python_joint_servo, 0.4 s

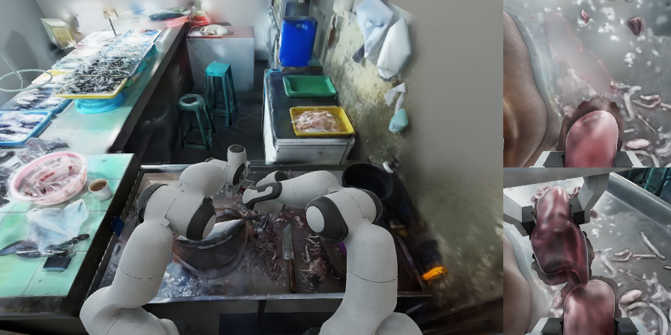R joints 8 40 21 -111 22 176 -7, 618 -9 160, 31 39 -87, 79 -62 0, 32. L joints -29 42 10 -92 -9 133 -38, 648 77 173, -1 0 -100, 93 -37 -1, 30. Camera -86 -12 1129, 68 2 -73, 4 -100 1
right.servo_j([0.138, 0.703, 0.365, -1.945, 0.382, 3.067, -0.128])
right.gripper.move(0.032)
left.servo_j([-0.506, 0.729, 0.170, -1.609, -0.161, 2.321, -0.672])
left.gripper.move(0.030)

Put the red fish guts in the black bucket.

right.servo_j([0.139, 0.701, 0.364, -1.946, 0.384, 3.065, -0.129])
right.gripper.move(0.027)
left.gripper.move(0.053)
